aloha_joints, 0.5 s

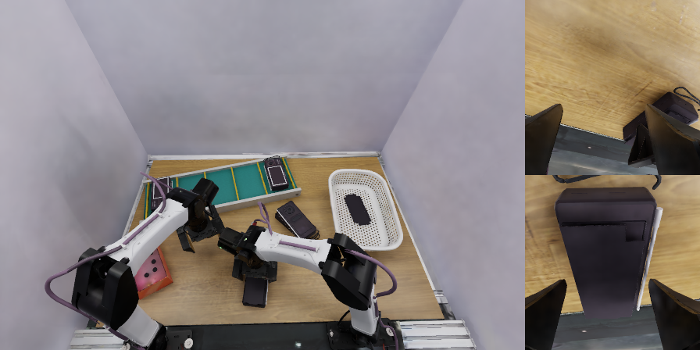R joints 59 112 82 -59 9 68, 172 7 51, 13 -5 -99, -15 -99 3, 86. L joints -26 97 78 -65 -7 -50, 273 168 117, 14 7 -99, 41 -91 -1, 86. Camera -66 -8 887, 62 -3 -78, -5 -100 -1
[-0.447, 1.692, 1.358, -1.135, -0.118, -0.869, 1.00, 1.036, 1.958, 1.432, -1.024, 0.152, 1.191, 1.00]

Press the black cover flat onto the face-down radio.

[-0.447, 1.692, 1.358, -1.135, -0.119, -0.869, 1.00, 1.040, 1.933, 1.548, -1.159, 0.151, 1.189, 0.95]
